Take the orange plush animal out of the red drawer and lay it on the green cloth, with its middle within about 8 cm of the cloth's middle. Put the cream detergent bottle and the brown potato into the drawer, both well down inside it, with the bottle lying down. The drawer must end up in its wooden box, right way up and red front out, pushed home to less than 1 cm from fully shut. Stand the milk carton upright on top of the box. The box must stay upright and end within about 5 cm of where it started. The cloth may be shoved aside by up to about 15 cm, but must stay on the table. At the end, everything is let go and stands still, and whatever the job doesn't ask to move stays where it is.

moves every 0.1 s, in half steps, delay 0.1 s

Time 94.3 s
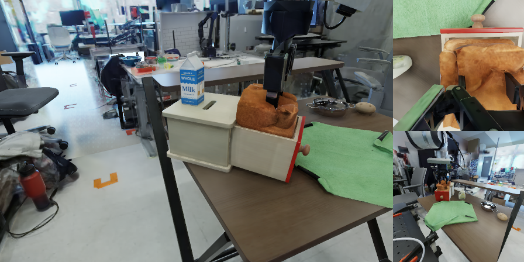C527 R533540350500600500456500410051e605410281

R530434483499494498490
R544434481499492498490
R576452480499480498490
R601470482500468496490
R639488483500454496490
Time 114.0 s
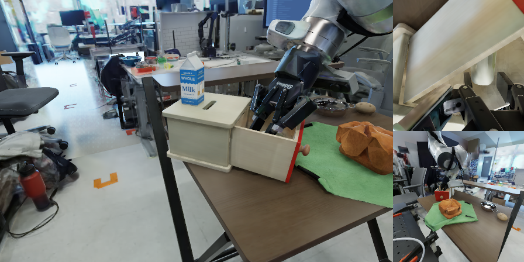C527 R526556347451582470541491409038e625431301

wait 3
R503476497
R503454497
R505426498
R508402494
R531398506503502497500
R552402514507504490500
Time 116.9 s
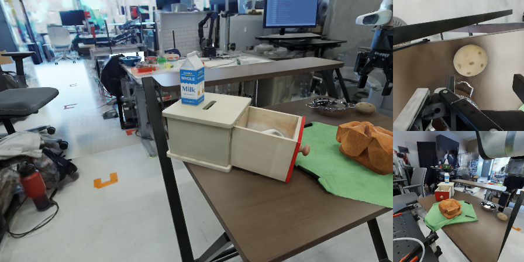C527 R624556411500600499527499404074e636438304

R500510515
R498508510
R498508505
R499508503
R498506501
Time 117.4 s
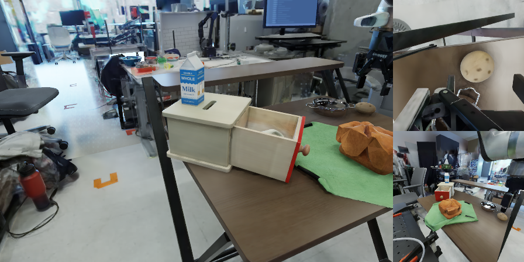C527 R625557413501600500528500404074e636441305

hold
hold
hold
hold
hold
hold
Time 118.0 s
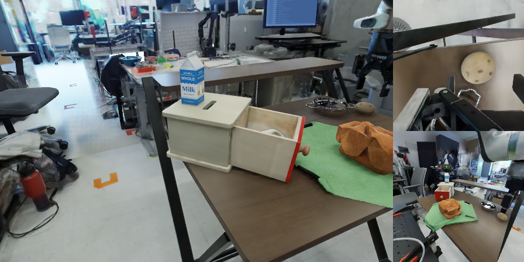C527 R625558413501600500529500404074e636442305

hold
hold
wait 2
R502514499
R504530498
R504548498
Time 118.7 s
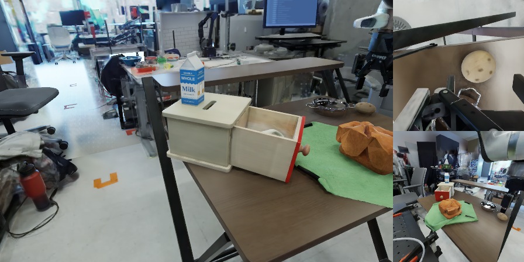C527 R625558413500600500529500404074e636443305

R504562500
R502562505
R501558513
R500548515
R499540518506500499500
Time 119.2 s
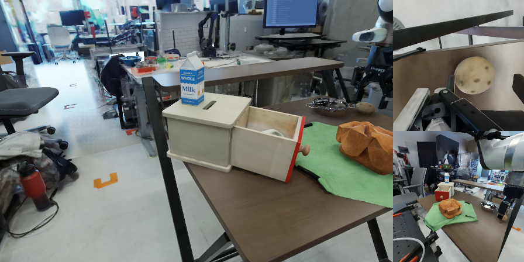C527 R625567411499600497528497404074e636447307

R499528518505500498500
R499516518505500498500
R499510518505498498500
R501506517505498498500
R500506515505500498500
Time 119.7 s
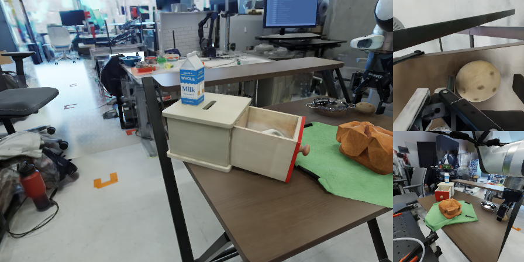C527 R625570411499600497528498404074e636450308

R501508513505500498500
R500508511505500498460
R501508508504500498460
R502504504502500499460
R503500503501500497460
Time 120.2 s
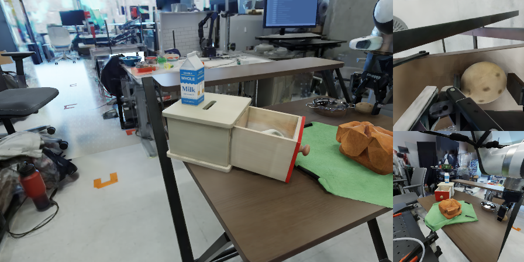C527 R625571413499600499529500404057e636450308

R503498501501500497460
R503498501501500497460
R500498500500502500460
R499498498500502500460
hold
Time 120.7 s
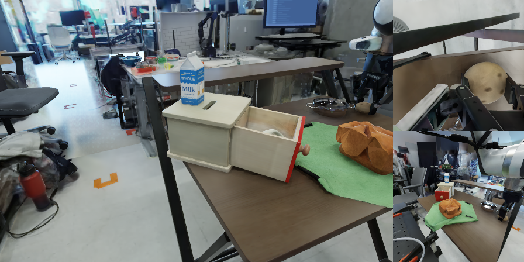C527 R625571413500600500529500404044e636451308

R502478495
R506456493
R509434490
R510416483
R489410461496514502490
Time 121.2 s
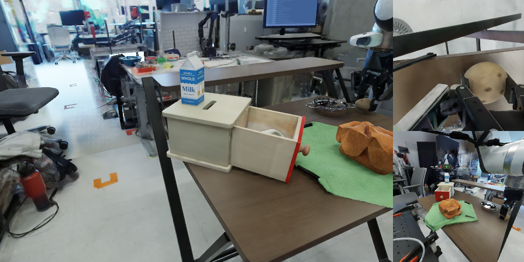C527 R626568415500600502529502404044e635449307

R466412438494528501490
R425420408493544503490
R392426388491554504490
R370436373493560505490
R367444366495562502490
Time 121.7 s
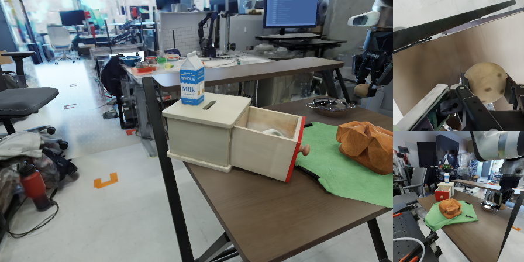C527 R616555410501600502507502400044e632436303

R374450361496564502490
R380456360496564502490
R385458361496564502490
R388458363498564501490
R389458365498564501490
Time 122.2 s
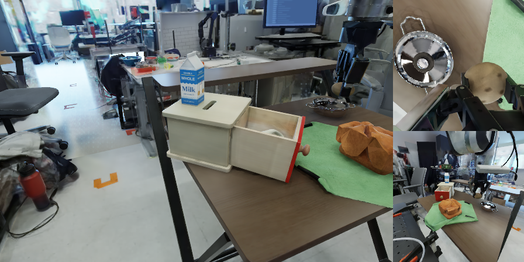C527 R588549391500600501468501405044e621421295

R388458368498564501490
R388458368498564501490
R389460372498564501490
R390462373498564501490
R391462375498564501490
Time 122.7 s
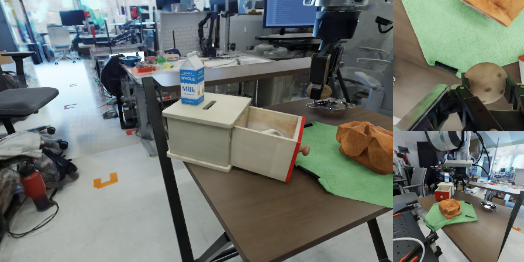C527 R563544372500600501434501425044e609412285

R392464377496564502490
R393464381496564502490
R407476392496558502490
R420488402497552499490
R455510428496536500490
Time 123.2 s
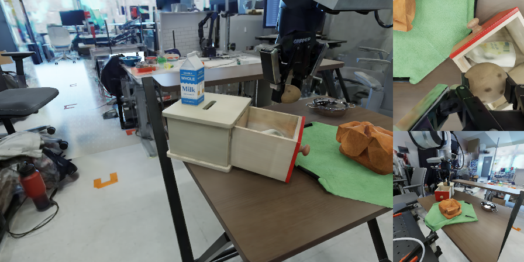C527 R538539354500600502411500455044e600408276

R485528450496524500490
R507526471496514500490
R517522484496508500490
R514514487
R511508484
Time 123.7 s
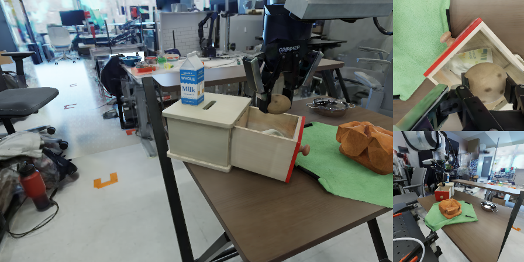C527 R533542348500600501406501466044e597408274

R506506484
R505504482
R506504484
R503502488
R503498492
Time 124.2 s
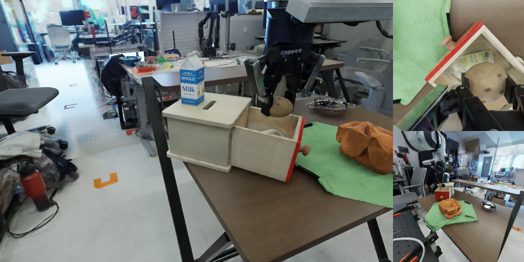C527 R534543346500600500405500467044e597408275

R502496495
R501494497
R501494497
R502494499
R502494499
R502496499
hold
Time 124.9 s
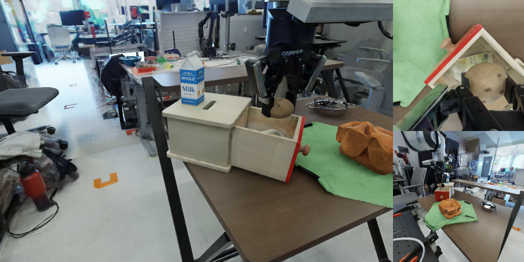C527 R534543346500600500405500468044e597408274

hold
hold
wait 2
R497514499
R493528499
R491540500
